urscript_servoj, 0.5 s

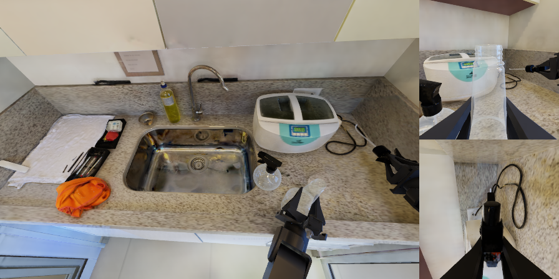R joints -23 -5 -4 -87 -81 -35 3, 606 -196 128, 97 -4 -26, -26 -3 -97, 19. L joints 4 -2 -1 96 7 -27 -3, 477 100 152, 87 -48 15, -48 -88 -1, 36. Camera 315 324 596, 62 9 -78, 6 -100 -7
servoj([-0.4057, -0.0848, -0.0622, -1.5233, -1.4063, -0.6118, 0.0462]) # right
rq_move(207) # right
servoj([0.0696, -0.0423, -0.0241, 1.6842, 0.1264, -0.4685, -0.0531]) # left
rq_move(163) # left

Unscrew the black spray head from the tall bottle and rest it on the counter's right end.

servoj([-0.4370, -0.0727, -0.0703, -1.2776, -1.4842, -0.4395, -0.0279]) # right
rq_move(255) # right
servoj([0.1208, 0.0284, -0.1397, 1.5877, 0.0538, -0.3695, 0.0137]) # left
rq_move(255) # left
